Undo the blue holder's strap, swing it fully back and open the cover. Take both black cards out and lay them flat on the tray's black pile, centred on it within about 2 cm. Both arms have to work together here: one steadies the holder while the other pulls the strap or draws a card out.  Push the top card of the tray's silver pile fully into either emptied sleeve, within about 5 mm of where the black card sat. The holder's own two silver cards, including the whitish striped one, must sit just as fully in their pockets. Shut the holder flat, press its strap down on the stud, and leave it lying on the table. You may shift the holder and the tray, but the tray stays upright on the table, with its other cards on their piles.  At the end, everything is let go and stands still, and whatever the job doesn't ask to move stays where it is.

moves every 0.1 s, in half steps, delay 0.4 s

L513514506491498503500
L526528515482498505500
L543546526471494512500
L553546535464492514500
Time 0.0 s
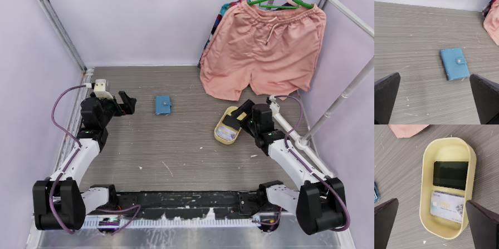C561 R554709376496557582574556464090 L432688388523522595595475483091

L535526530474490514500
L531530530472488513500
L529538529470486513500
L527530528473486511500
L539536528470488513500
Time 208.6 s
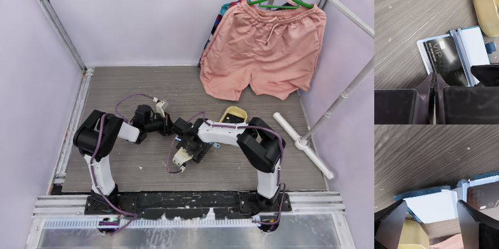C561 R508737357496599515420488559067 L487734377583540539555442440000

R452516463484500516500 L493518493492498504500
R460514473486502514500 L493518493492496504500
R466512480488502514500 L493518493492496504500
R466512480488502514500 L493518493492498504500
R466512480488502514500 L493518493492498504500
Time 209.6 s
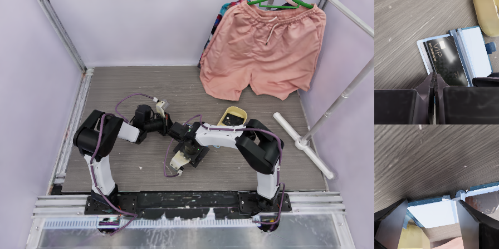C561 R505737353495599514420488559067 L487734377583540538555442440000

R466512480488500514500 L493518493492498504500
R466512480488500514500 L493518493492496504500
R466512480488500514500 L493518493492496504500
R466512480488500514500 L493518493492498504500
R466512480488500514500 L493518493492498504500
R480496487488500514500 L493518493492498504500
R492482494488500514500 L493518493492498504500
R506468502483506508492 L493518493492498504500
R518456505479512503492 L493518493492498504500
R528448526478516497484 L493518493492498504500
R537446549482518491484 L493518493492496504500
R543464569486512488484 L493518493492498504500
R547484577489506488484 L493518493492498504500
R544492568492498490484 L493518493492498504500
R538490573496494492484 L493518493492496504500
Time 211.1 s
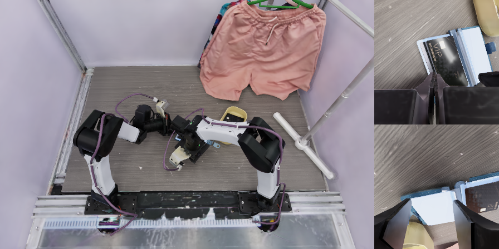C561 R506733355493600506424491565052 L487734377583540538555442440000

R531484580498492496484 L491518492492498504500
R523482570499492497484 L493518493492498504500
R522492558499492497486 L493518493492498504500
R521500538499492497490 L493518493492496504500
R513512523499492497492 L493518493492496504500
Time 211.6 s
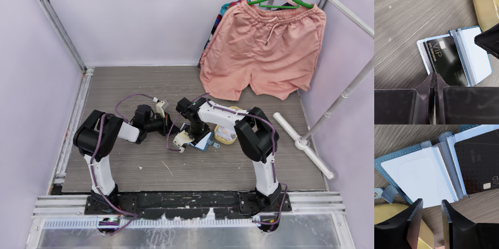C561 R513733370498600501429497570024 L487734377583540538555442440000

R509522518 L493518493492498504500
R507522512 L493518493492498504500
R506522502 L493518493492498504500
R510516485 L493518493492498504500
R510508473 L493518493492498504500
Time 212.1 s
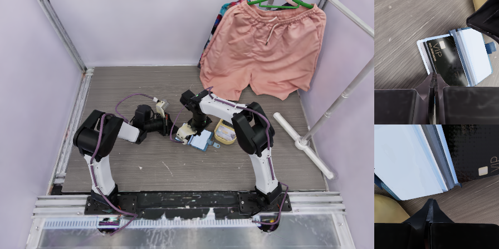C561 R515735378499600500428499569000 L487734377583540538555442440000

R512502464 L493518493492498504500
R513502456 L493518493492496504500
R512502446493498496500 L493518493492498504500
R513502434491500496500 L493518493492498504500
R510502423486500496500 L491518492492496504500
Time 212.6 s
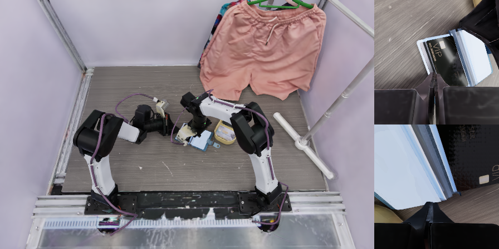C561 R515738378497600503428496569000 L487734377583540538555442440000

R509502415482500495500 L493516493494496506500
R510502416478500493500 L493518493492498504500
R510506420477498494500 L493518493492498504500
R514490432474498495500 L493518493492496504500
R522472449476500496500 L493518493494496506500
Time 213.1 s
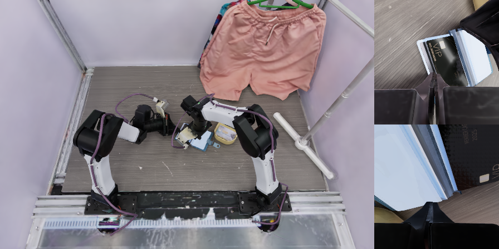C561 R515738378496599511428489568000 L487734377583540538555442440000

R518464462484502502506 L493518493492496504500
R507456468493500507506 L491518492492496504500
R486452474508500520508 L493518493492496504500
R473450480523502530507 L493518493494496506500
R457452481533502537508 L493518493492498504500
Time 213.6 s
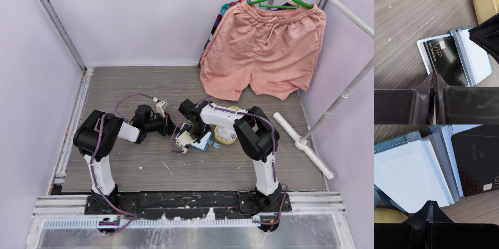C561 R514737371497600506427494568000 L487734377583540538555442440000

R442450493541502544506 L493518493492496504500
R435456505544502546507 L493518493492496504500
R442460512544504546500 L493518493492498504500
R453460519536506536500 L493516493494498506500
R459462526536506536500 L493518493492496504500
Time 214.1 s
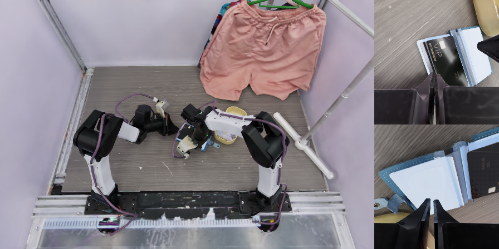C561 R512735365488599510427484566008 L487734377583540538555442440000

R462462528536508533500 L493518493492496504500
R470466523536506533500 L493518493492496504500
R475462524528506526500 L493518493492496504500
R475464524527506525500 L493518493492496504500
R477468521527506525500 L493518493494498506500
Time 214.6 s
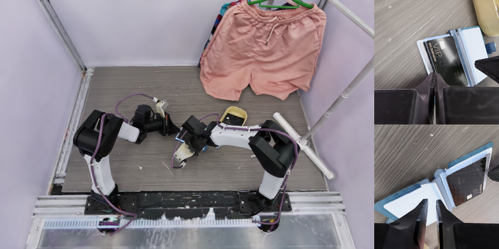C561 R504736362468591526432459561013 L487734377583540538555442440000

R480472516525506524500 L493518493492496504500
R483470515523506523500 L493518493492496504500
R483470515520506520500 L493518493492496504500
R488472514516506516500 L493518493492496504500
R492472512513504513500 L493518493492498504500
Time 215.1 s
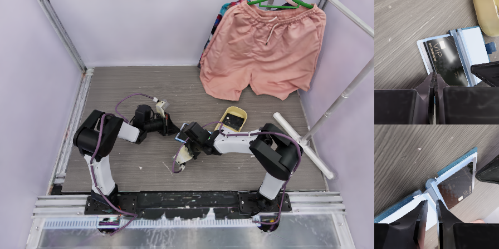C561 R502736362459584535437446556013 L487734377583540538555442440000

R496472514511506509500 L493518493492498504500
R498472513509506508500 L493518493494496506500
R498472513510506507500 L493518493494496506500
R497474512508504506500 L493518493492496504500
R498476511508504506500 L493518493492496504500
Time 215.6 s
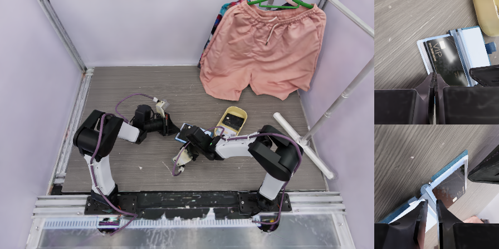C561 R500736362454579541441439553013 L487734377583540538555442440000

R497482508505502503500 L493518493492498504500
R499490504 L493518493492496504500
L493518493492496504500
L493518493492496504500
L493518493492496504500
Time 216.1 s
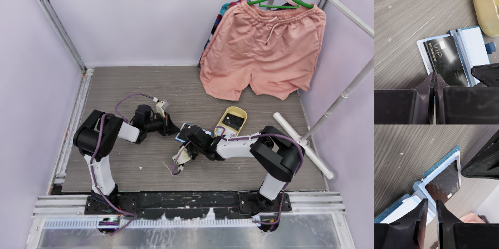C561 R499733364452576544444435552013 L487734377583540538555442440000

L493518493492498504500
R502502504500490500500 L493518493492496504500
R504504508500480500500 L493518493492496504500
R507506512500468500500 L493516493494496506500
R507506514500460500500 L493518493492496504500
R502502511500458500500 L493518493492496504500
R496500507502454501500 L493518493492496504500
R494502501499452502500 L493516493494496506500
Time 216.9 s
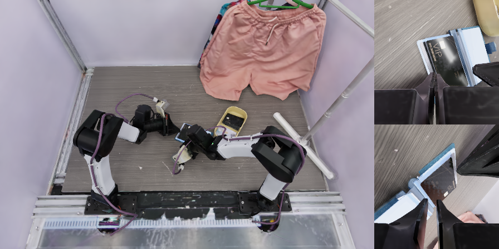C561 R500733365451576543443435550013 L487734377583540538555442440000

R494502498499456502500 L493518493492498504500
R493504496497462501500 L493518493492496504500
R489504491497472501500 L493518493492496504500
R487504491497478501500 L493518493492496504500
R489502495497486501500 L493518493492496504500
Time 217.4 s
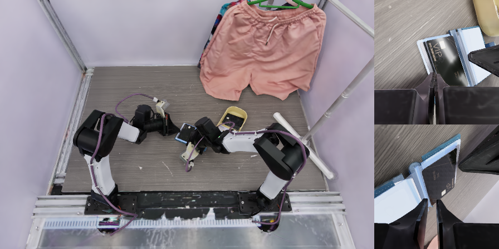C561 R502733369444576534435434539013 L487734377583540538555442440000

R491502496497488501500 L493518493494496506500
R492502497497492501500 L493518493492496504500
R494502498497492501500 L491518492492496504500
R494502501497494501500 L493518493492496504500
R496502502 L493518493492496504500
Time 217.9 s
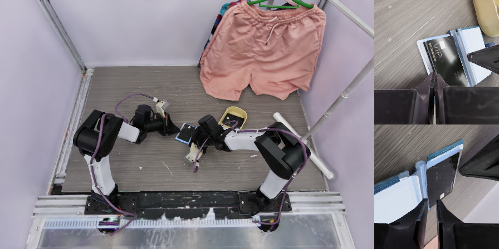C561 R502733368441575528431434531013 L487734377583540538555442440000

R495502504 L493518493492496504500
R497506501 L493516493494496506500
R501508498 L493518493492496504500
R501506498 L493518493492496504500
L493518493492496504500
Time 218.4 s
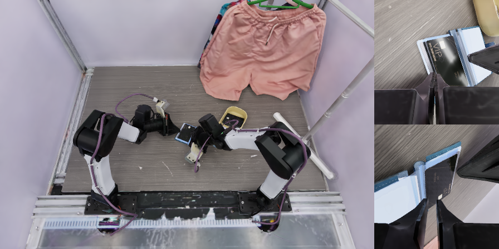C561 R501733368439575526431434529013 L487734377583540538555442440000

L493518493494496506500
L493518493494496506500
R499506502 L493516493494496506500
R497510505 L493518493492496504500
R496514507 L493518493492496504500
R494512508 L493518493492496504500
R492504512 L493518493492498504500
R493504510 L493518493492496504500
